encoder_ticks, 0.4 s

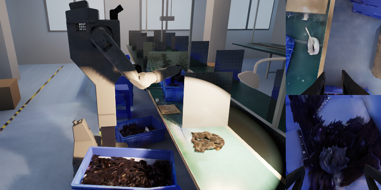R joints -39 -8 47 68 -1 -46 40, 689 138 146, 28 56 -78, 90 -43 2, 87. L joints -18 18 -16 -125 -57 29 72, 369 84 113, 33 -39 -86, -94 -18 -29, 24. Torso joints -204. Base. Camera 82 -1785 751, 13 93 -34, 99 -13 0
1600,1953,2585,2819,2037,1527,2505,87,1838,2248,1866,626,1399,2372,2864,24,-204,0,0,2048

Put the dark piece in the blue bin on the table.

1642,1901,2523,2951,2003,1520,2508,88,1838,2248,1866,626,1399,2372,2864,25,-204,0,0,2048
